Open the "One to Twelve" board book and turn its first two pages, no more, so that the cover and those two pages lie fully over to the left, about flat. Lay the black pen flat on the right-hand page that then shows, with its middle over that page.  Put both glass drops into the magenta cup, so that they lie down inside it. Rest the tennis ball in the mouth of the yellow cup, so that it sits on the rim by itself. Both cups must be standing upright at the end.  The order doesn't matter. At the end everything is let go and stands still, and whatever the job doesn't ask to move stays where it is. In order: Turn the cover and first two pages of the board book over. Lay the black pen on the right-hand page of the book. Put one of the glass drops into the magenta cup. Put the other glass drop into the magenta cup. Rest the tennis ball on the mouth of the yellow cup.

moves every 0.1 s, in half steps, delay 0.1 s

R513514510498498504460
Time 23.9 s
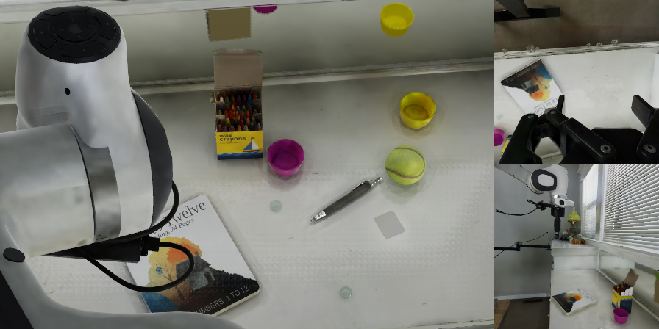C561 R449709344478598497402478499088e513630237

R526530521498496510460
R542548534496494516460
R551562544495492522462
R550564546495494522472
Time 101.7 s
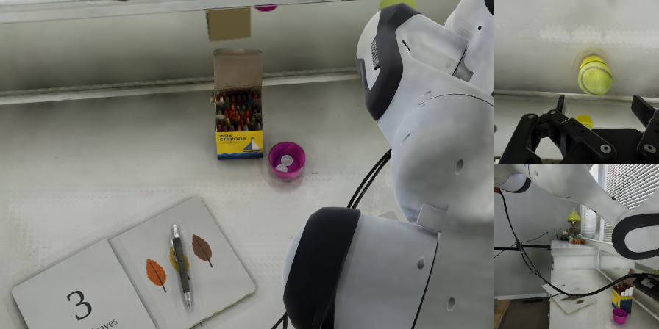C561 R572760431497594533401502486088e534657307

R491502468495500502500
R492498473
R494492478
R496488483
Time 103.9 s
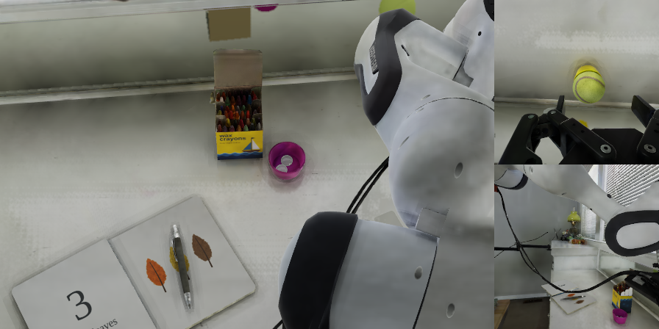C561 R571760426496595531401500486088e533654304

hold
hold
hold
hold
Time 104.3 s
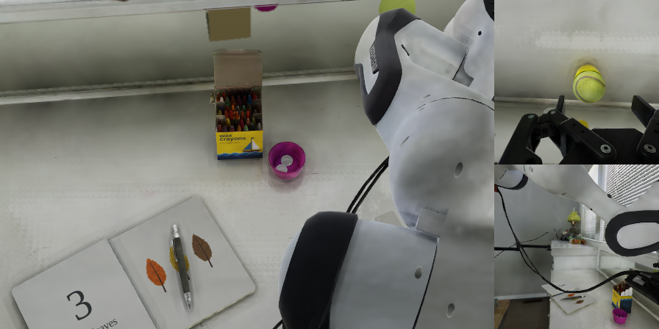C561 R571760426496595531401500486088e533654304

hold
hold
hold
hold
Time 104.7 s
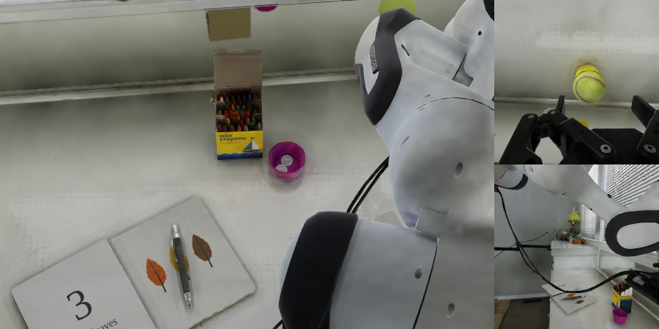C561 R571760426496595531401500486088e533654304

hold
hold
hold
hold
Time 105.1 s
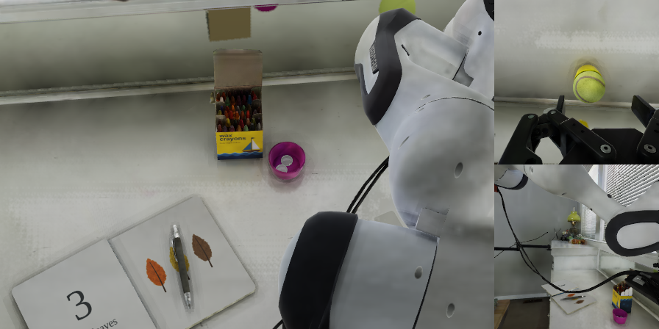C561 R571760426496595531401500486088e533654304

done
